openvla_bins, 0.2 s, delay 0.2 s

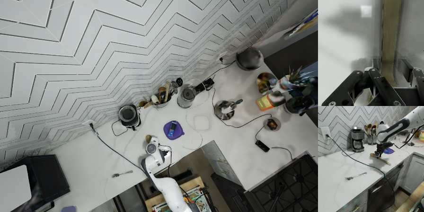R -51 393 1443, 1 26 97, -88 46 -12, 43. Camera 1516, 0 -25 -97

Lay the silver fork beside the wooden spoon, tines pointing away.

120 129 107 129 124 109 126
